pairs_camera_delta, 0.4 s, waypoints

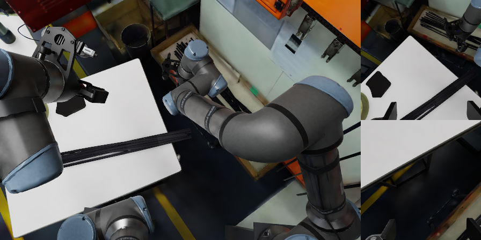R -10 -137 1127, -22 32 92, 15 -93 35, 87. L -229 -84 612, 6 -9 99, 92 40 -2, 88. Camera 1607, -4 -36 -93

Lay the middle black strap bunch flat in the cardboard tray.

R: position x=-196 y=+119 z=-20 rotation rx=-0.4 ry=-4.1 rz=-10.3 grip=+1 | L: position x=+0 y=+0 z=+0
